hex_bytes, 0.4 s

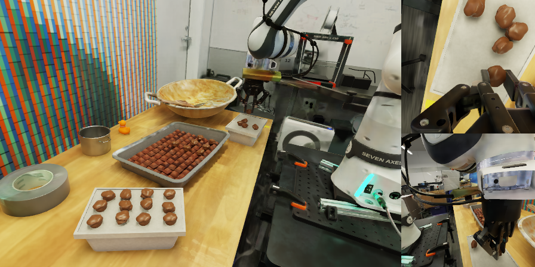R 230 301 897, 1 100 0, -100 1 10, 20. Camera 414, 4 43 90, 100 -9 0

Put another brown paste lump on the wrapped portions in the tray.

81B81D7FC7FB8007E4C16
